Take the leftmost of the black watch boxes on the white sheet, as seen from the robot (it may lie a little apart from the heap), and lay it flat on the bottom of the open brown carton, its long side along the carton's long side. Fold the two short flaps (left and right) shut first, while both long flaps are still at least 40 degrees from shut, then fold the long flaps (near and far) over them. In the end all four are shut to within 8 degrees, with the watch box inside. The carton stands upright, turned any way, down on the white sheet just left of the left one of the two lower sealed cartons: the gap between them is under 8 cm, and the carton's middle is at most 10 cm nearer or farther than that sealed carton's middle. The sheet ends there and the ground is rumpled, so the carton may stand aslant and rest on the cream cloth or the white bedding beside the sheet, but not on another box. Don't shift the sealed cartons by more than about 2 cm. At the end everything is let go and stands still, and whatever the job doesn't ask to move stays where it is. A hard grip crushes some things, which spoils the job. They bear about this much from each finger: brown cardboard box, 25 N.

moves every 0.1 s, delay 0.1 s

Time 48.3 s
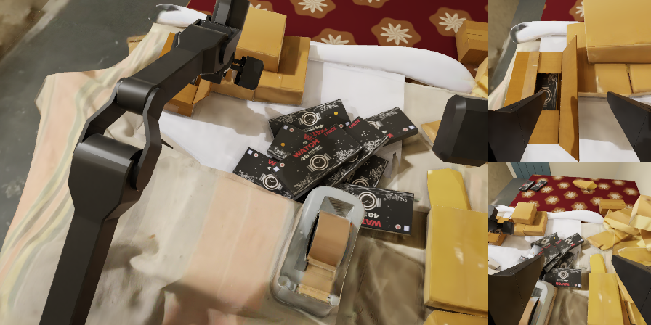C561 R573583310511566575599501485086 L484650396491577563595526482079

hold
hold
hold
hold
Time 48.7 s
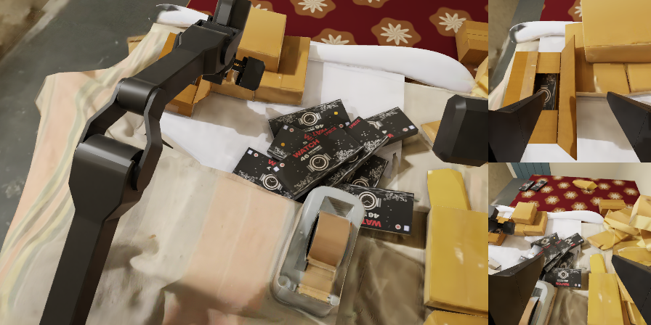C561 R573583310511566575599501485086 L484650396491577563595526482079

hold
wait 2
L498506501501500500465
L496511500501500500465
L495513501500500500479
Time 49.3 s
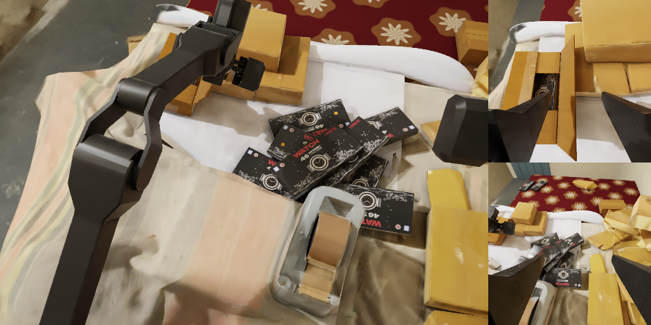C561 R573583310511566575599501485086 L484651396491577563595526482054

L493512501
L490506502500500500505
L487503503
L487499503
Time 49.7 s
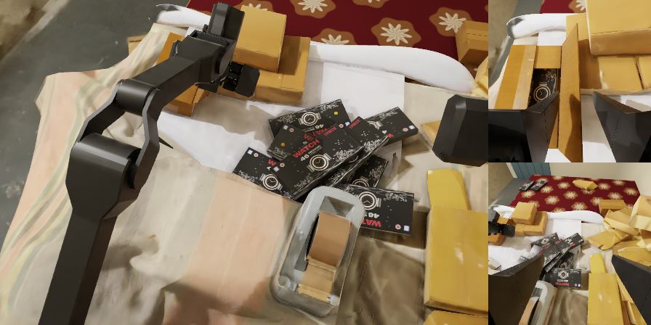C561 R573583310511566575599501485086 L481655396491577563595526482042

L487495503
L487496502
L487496503
L487496503
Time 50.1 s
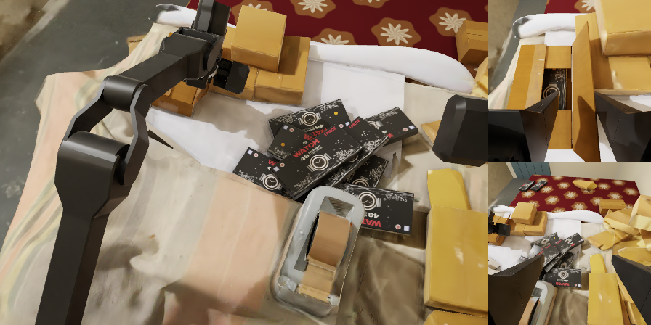C561 R573583310511566575599501485086 L476653397492577563595525482042

L486495503
L487496502
L487498502
L486501502
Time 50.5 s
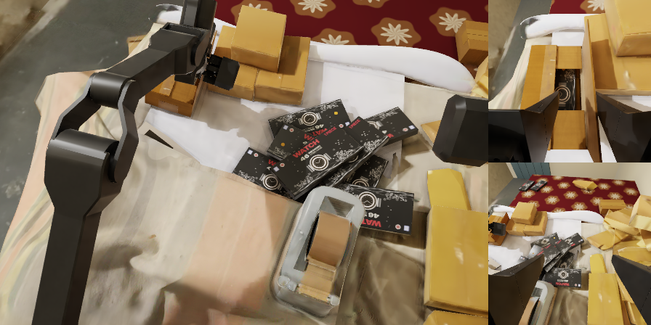C561 R573583310511566575599501485086 L471652398492577563595525482042

L486501503
L486504503
L488505503
L489508503
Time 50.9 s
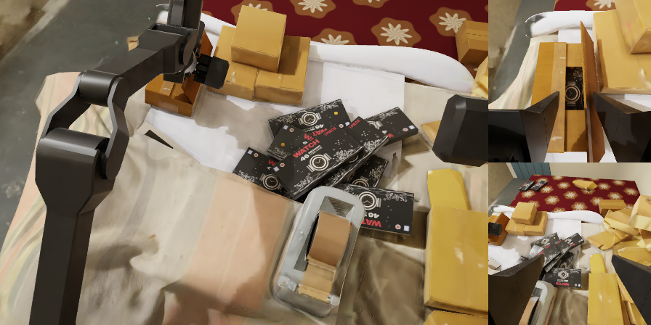C561 R573583310511566575599501485086 L465653399492577563595525482042

L491509503
L494506501
L496506501
L496507501
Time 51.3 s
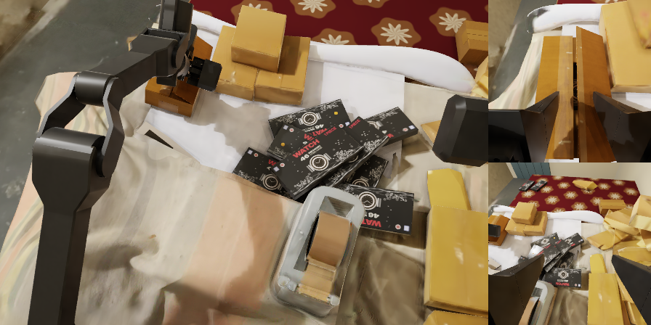C561 R573583310511566575599501485086 L462656400492577563595525482042

L496507501
L496507501
L497509500
L497507501
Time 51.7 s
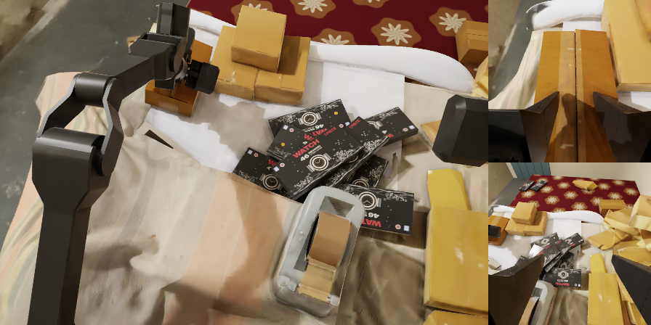C561 R573583310511566575599501485086 L460658400492577563595525482042

L497507501
L499504500
L499503500
L500498498
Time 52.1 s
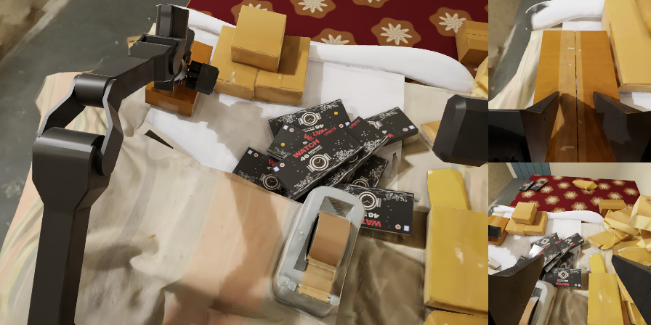C561 R573583310511566575599501485086 L460659400493577564595525482042

L500492498
L500489497
L501486498
L500491499
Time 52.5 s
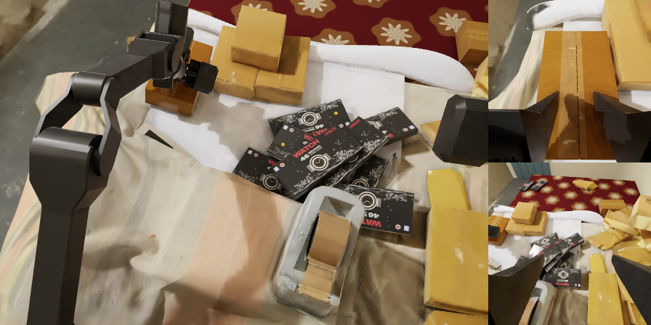C561 R573583310511566575599501485086 L460657400492577563595525481042

L501496500
hold
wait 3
L499493495
L500478482499501501500
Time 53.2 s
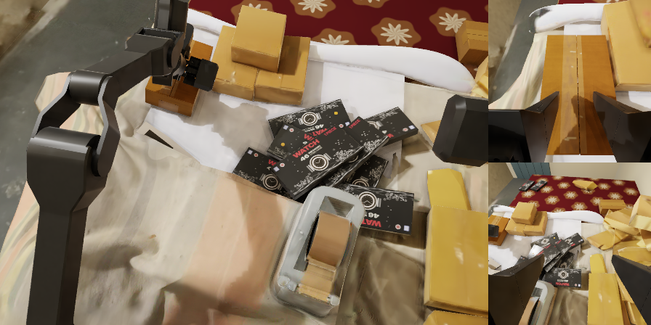C561 R573583310511566575599501485086 L460655399492577563595525482042

L500462467497501501500
L499454456495500501500
L498460455495500501500
L498476467497500501500
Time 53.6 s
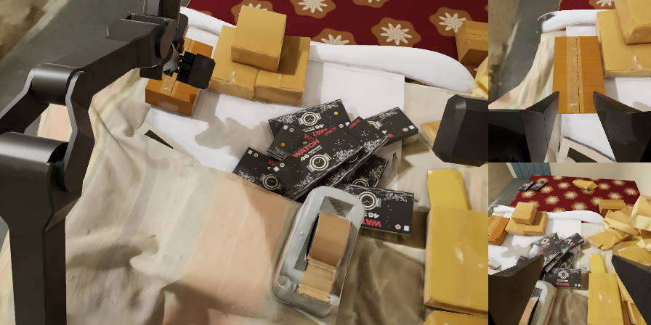C561 R573583310511566575599501485086 L460640386491580560595525480042

L499491485
L500499496
hold
hold
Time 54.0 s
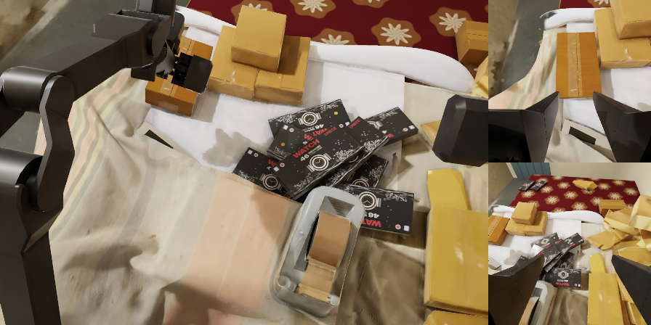C561 R573583310511566575599501485086 L459635380491581558594526479042

hold
hold
hold
hold
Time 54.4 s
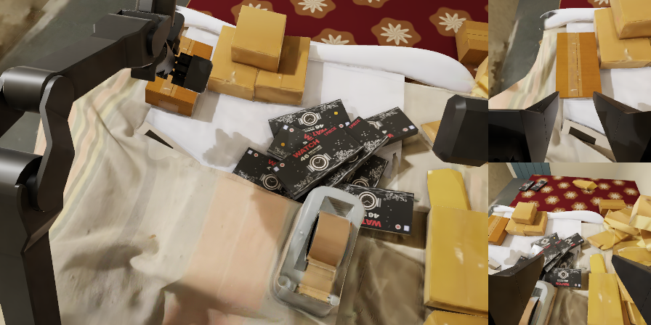C561 R573583310511566575599501485086 L459635380491581558594526479042

hold
hold
hold
hold
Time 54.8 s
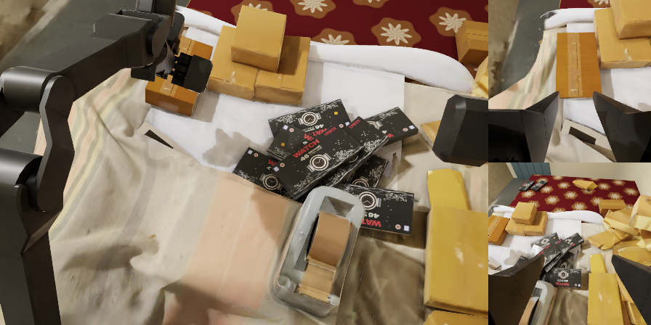C561 R573583310511566575599501485086 L459635380491581558594526479042

hold
hold
hold
hold
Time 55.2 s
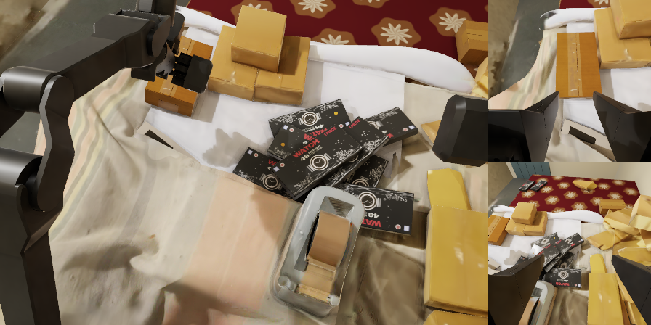C561 R573583310511566575599501485086 L459635380491581558594526479042

done
